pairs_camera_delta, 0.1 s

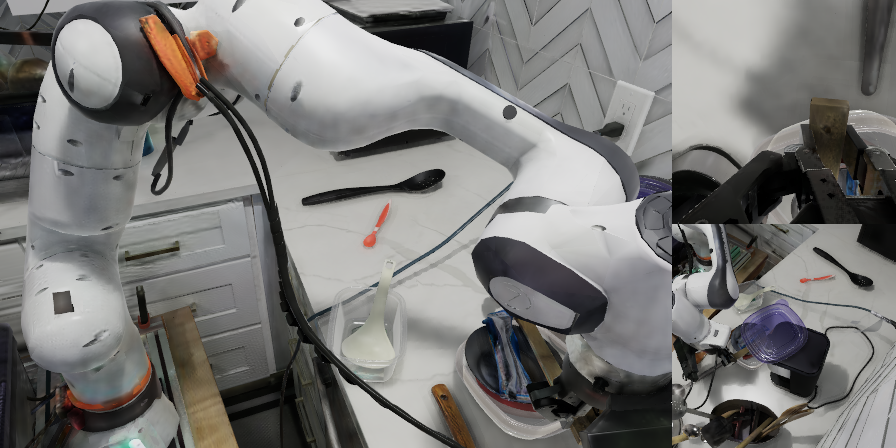R 289 230 554, 16 66 73, -99 15 8, 25. Camera 592, -2 -81 -58

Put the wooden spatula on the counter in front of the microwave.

position x=+0 y=-9 z=-7 rotation rx=-0.1 ry=+0.0 rz=+0.1 grip=-24
